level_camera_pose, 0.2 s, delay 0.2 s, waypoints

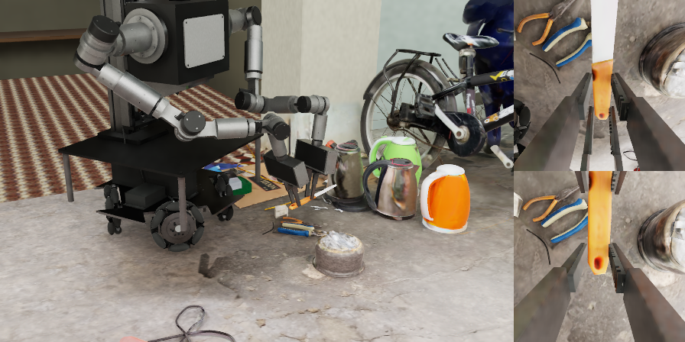R 128 756 1780, 27 94 20, 60 -1 -80, 22. L 177 745 1815, -11 99 -7, 58 1 -82, 20. Base. Camera 919, 0 34 94, 100 0 0
R532689695527594520560499420022 L544686704489599493558501418020 B500500500

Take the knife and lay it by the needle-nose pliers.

R532689695528594520560499420046 L544686704489599494558501419000
